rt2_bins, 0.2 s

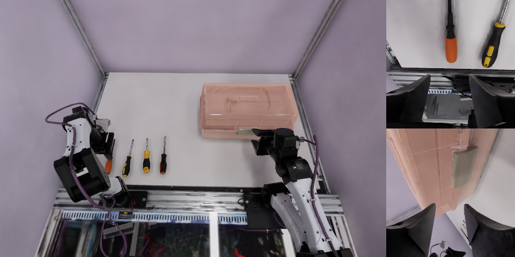R 224 -241 193, 81 6 -58, -58 -5 -82, 46. L 159 408 104, 6 2 -100, 0 -100 -2, 63. Camera -205 -8 944, 52 2 -85, 3 -100 -1

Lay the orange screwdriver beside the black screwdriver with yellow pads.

0 128 128 128 128 128 128 127 128 128 159 137 115 128 50
